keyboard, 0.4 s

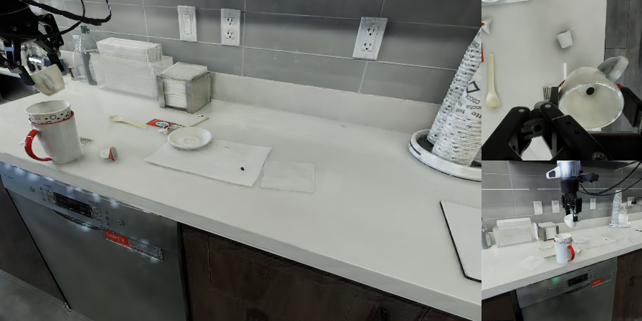R -392 165 568, 18 98 10, -40 17 -90, 64. Camera 381, 2 53 85, 100 -3 0

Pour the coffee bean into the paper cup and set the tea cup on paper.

> d2 f11 w14 q1 l17 x40
